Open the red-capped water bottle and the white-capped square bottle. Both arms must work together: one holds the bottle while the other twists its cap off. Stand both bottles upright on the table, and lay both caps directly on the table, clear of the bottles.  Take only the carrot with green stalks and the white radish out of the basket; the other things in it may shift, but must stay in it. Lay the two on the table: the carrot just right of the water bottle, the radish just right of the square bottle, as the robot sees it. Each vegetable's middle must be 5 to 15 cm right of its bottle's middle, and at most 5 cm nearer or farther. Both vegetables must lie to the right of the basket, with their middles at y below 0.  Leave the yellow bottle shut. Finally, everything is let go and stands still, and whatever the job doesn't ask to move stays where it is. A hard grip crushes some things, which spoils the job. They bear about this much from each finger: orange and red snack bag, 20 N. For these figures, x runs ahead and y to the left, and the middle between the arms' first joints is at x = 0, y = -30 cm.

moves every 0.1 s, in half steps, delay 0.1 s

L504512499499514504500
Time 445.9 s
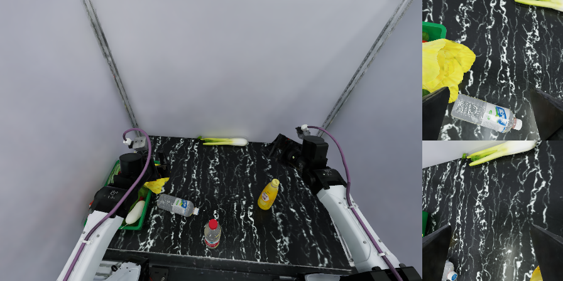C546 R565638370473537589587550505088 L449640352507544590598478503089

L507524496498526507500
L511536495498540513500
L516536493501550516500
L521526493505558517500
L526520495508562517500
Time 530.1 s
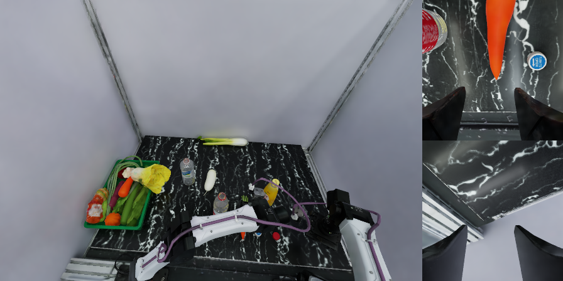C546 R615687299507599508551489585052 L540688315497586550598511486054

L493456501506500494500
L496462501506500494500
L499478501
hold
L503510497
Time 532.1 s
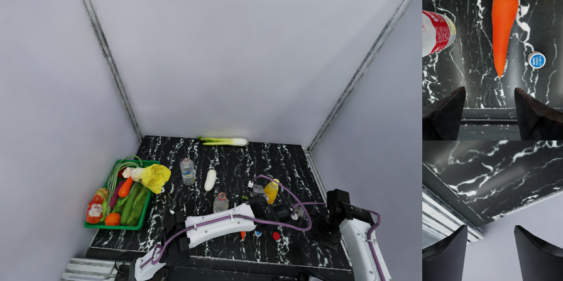C546 R615687299507599508551489585052 L538682316498585553599510487054

hold
hold
hold
hold
hold
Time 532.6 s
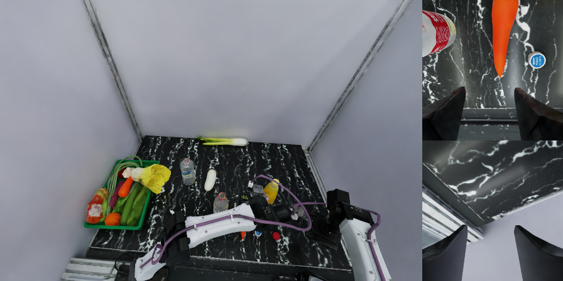C546 R615687299507599508551489585052 L538682315498585553599510487054

hold
hold
hold
hold
hold
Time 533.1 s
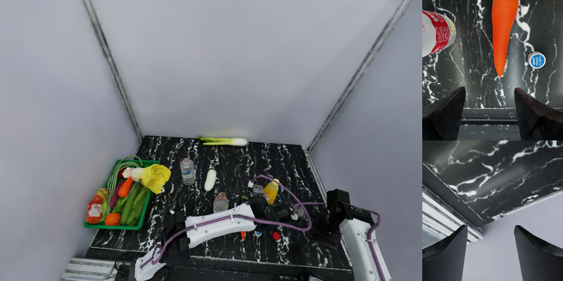C546 R615687299507599508551489585052 L538682316498585553599510487054

done
